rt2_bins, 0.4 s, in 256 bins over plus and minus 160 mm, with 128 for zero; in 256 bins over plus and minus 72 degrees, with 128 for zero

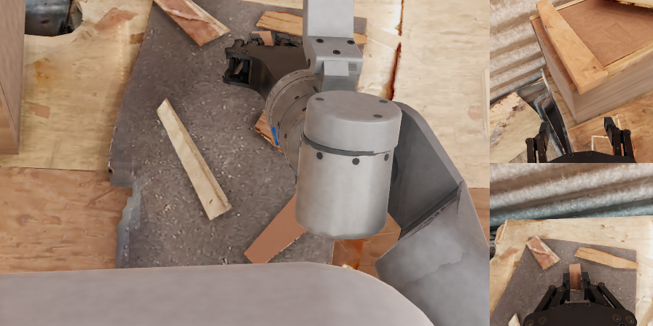R 577 -45 32, 79 15 -60, 6 -99 -16, 15. L 470 433 185, 75 -32 -58, -38 -92 1, 72. Camera -11 -6 842, 51 -2 -86, -3 -100 0

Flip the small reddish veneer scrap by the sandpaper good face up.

0 129 128 129 71 135 183 216 128 128 128 128 128 128 0
